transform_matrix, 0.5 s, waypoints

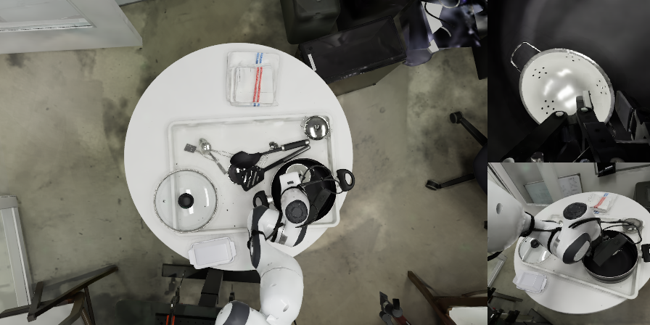R 640 -305 49, 23 -8 -97, -87 43 -24, 29. Camera 650 -115 1526, 4 0 -100, 8 -100 0
matrix: -0.433 -0.871 0.234 0.640 -0.901 0.426 -0.079 -0.305 -0.031 -0.244 -0.969 0.049; gripper: 0.029

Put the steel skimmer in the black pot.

matrix: -0.430 -0.873 0.232 0.653 -0.902 0.427 -0.068 -0.266 -0.039 -0.238 -0.970 0.137
